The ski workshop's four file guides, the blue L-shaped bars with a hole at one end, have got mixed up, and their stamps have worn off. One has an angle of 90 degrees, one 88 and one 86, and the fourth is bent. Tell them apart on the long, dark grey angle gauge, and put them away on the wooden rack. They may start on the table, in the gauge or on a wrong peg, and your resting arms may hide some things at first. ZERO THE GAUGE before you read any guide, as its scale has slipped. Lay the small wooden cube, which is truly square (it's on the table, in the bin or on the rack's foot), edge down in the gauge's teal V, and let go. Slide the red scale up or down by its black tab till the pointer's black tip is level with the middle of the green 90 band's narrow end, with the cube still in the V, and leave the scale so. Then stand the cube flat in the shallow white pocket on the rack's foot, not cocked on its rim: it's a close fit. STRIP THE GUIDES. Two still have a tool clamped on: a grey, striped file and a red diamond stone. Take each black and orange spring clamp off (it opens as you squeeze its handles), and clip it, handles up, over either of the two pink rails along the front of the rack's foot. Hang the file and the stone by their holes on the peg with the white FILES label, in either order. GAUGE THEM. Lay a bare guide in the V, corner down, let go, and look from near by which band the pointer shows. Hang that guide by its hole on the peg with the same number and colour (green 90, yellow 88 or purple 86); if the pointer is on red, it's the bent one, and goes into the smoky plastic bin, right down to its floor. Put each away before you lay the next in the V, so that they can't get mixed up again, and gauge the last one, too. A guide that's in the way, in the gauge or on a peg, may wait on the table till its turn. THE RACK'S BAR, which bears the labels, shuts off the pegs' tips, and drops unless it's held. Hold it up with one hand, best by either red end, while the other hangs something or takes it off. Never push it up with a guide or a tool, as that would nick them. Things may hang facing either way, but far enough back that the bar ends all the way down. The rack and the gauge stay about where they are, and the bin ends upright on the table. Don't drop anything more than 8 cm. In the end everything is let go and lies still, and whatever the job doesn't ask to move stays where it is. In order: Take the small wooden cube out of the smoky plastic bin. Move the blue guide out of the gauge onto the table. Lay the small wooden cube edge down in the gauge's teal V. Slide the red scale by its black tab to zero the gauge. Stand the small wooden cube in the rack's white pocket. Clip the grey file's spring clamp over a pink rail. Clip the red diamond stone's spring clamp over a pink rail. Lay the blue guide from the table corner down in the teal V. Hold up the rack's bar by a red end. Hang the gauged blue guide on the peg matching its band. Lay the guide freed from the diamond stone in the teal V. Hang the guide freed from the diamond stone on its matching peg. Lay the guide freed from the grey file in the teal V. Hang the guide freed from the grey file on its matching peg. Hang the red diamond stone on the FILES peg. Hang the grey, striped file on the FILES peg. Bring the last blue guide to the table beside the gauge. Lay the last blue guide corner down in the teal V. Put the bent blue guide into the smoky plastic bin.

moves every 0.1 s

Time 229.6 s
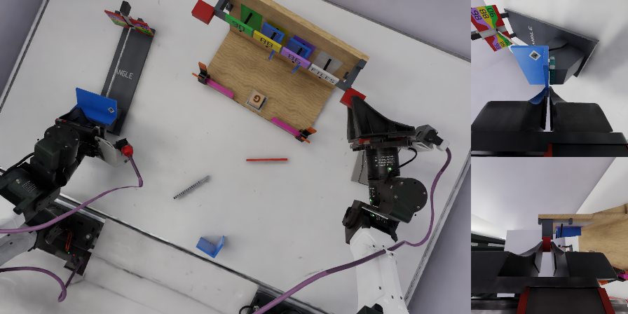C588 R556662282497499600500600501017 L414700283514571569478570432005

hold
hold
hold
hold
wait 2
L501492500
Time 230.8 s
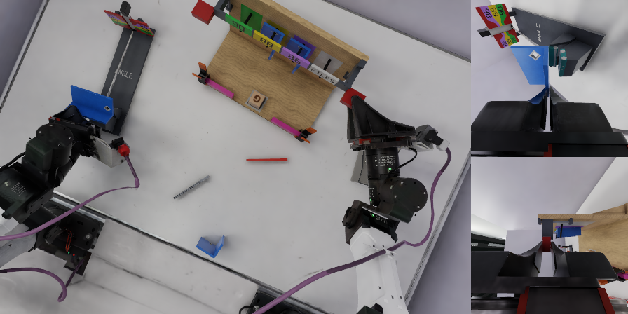C588 R556662282497499600500600501017 L414693283514571569479571432005

L520471501499496486496
L528473500498494480496
L545471501498491470496
L558468503498488462496
L573473506497485456496
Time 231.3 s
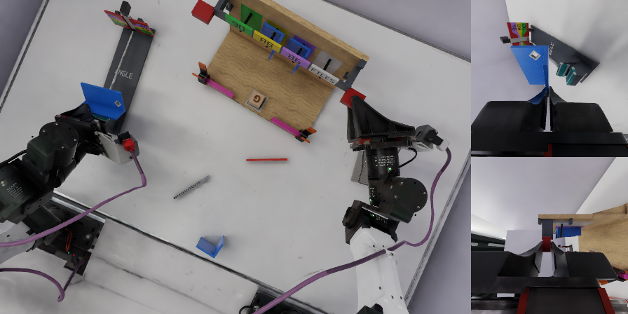C588 R556662282497499600500600501017 L426685282526568568499571429005

L584476510498483452496
L591479514499482451496
L594477517501481449496
L595472521503479448496
L597467523504479446496
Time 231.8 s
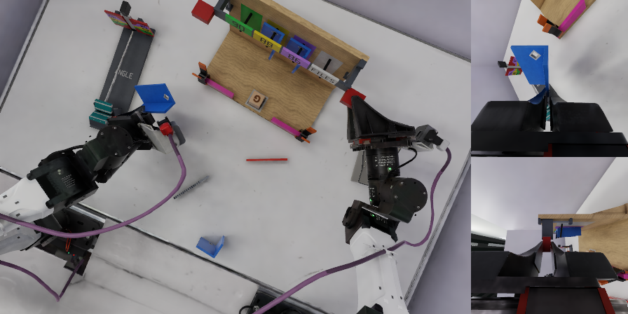C588 R556662282497499600500600501017 L457689283544559568538556427005

L595464524504479447496
L591462523504480448496
L582463525504481450496
L574466527504483452496
L561476535504484454496
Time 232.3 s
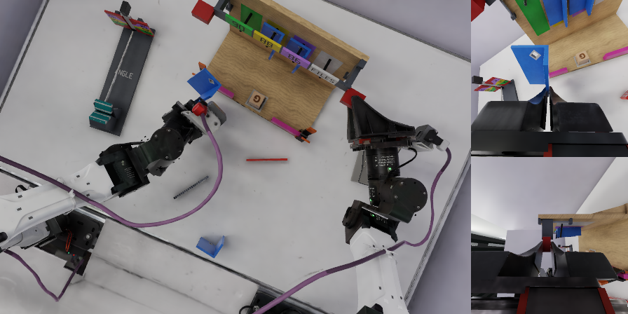C588 R556662282497499600500600501017 L486689288552539576571530436005

L551485541504485456496
L542487544505487461496
L536486544505489465496
L530475542506492472496
L528466538506494477496
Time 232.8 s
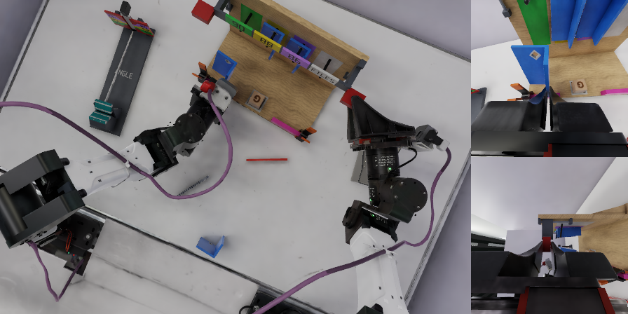C588 R556662282497499600500600501017 L498697301552525582583509445005

L524464530506496482496
L520468523505498486496
L515477517504499490496
L511483514503500492496
L511483514503500492496
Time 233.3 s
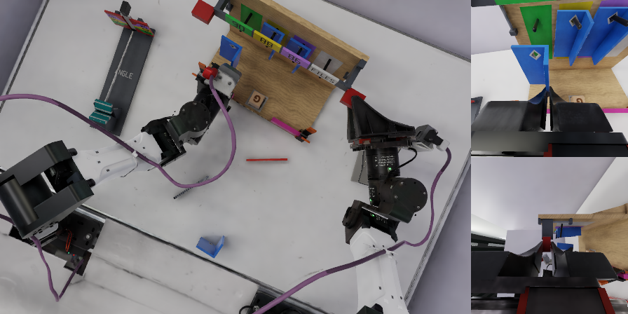C588 R556662282497499600500600501017 L501694307551519584585504447005

L511482514503500492496
L512480512503500492496
L511479509503500492496
L510480507503500493496
L509481507503499493496
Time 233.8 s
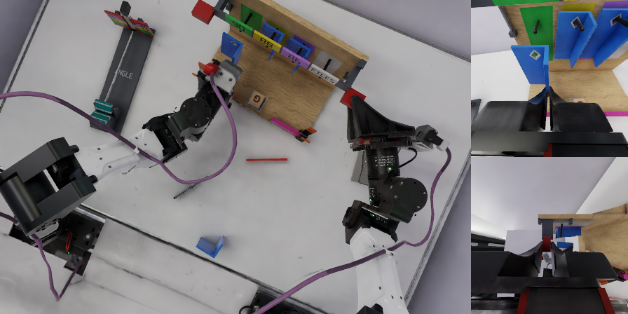C588 R556662282497499600500600501017 L502694308551519584585503447005

L509481507503499493496
L509481507503499493496
L507483505502500494496
L504488503502500495496
L502494502
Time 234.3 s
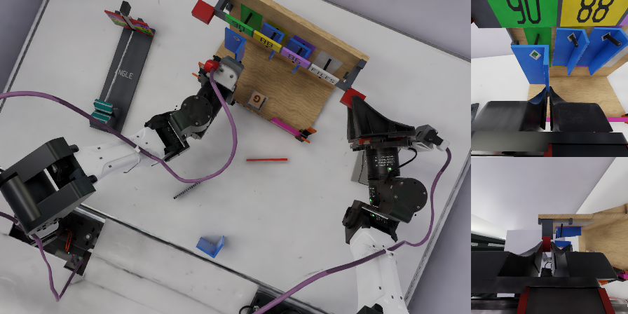C588 R556662282497499600500600501017 L504690309552514584585500448005

L500497501
hold
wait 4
L500501501
L500501502
L500501503
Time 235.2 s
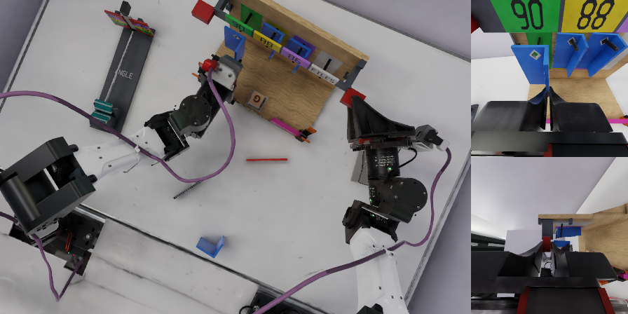C588 R556662282497499600500600501017 L504689310552513585585499448005

L501500504
L502500504
L503501503500500501496
L504502502
L504503502
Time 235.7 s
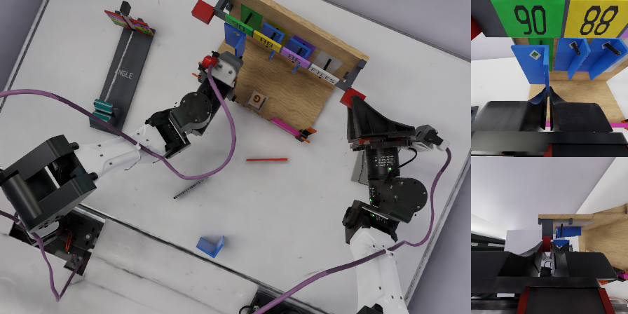C588 R556662282497499600500600501017 L505688312551512585586498449005

L502504502
L502503501
L501504501
L501504501
L501504501
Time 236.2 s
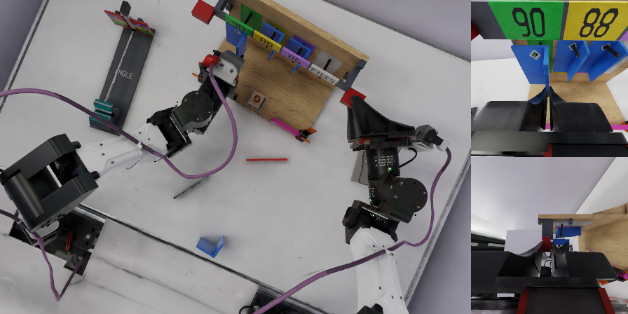C588 R556662282497499600500600501017 L505688312551511585586498449005

L500505500
L500504500
L500504500
L500504500
L500504500
L500504500
L501504499
L500504499
L500503498
L500504498
L499504498
L499504498
L499504498
L499504498
L499504498
L500503498
L500503499
L500503499
L501502500
L501497501
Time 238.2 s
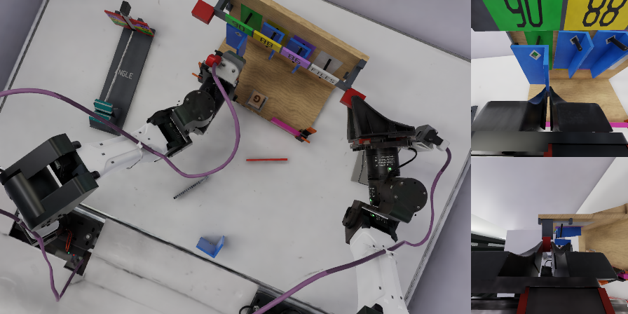C588 R556662282497499600500600501017 L505690312551515585586500448005

L502495502
L502495501
L502495502
L502495502
L502495502
L501495502
L501497501
hold
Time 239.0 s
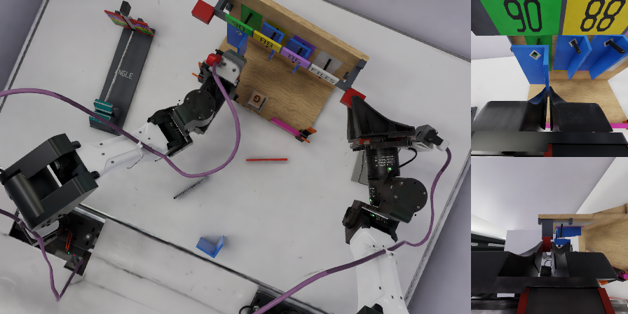C588 R556662282497499600500600501017 L505689312551514585585500448005

hold
L500498500
L500497500
L500497500
L500498500
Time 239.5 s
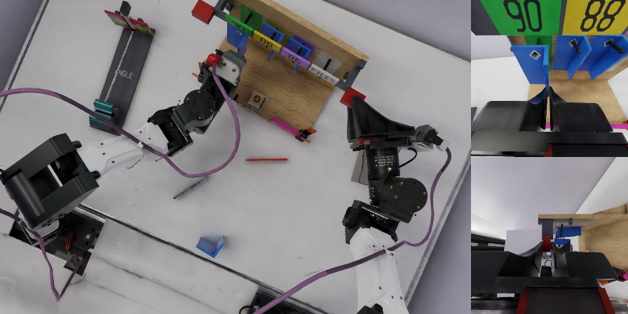C588 R556662282497499600500600501017 L506689312552514585585499448005

hold
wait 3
L500501501
L501501503
L502501505
L504501507
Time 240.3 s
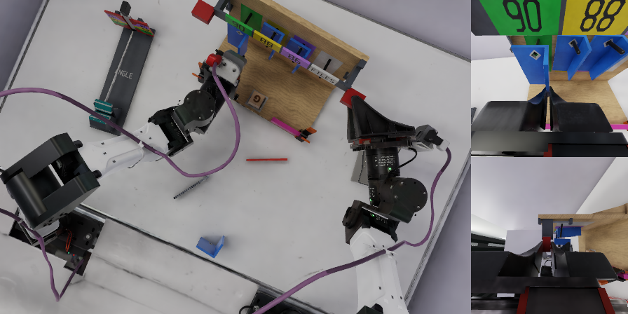C588 R556662282497499600500600501017 L506689312552513585585499448005

L506500511501499499496
L508500515
L508502517502499499496
L508502518
L508502517502500499496
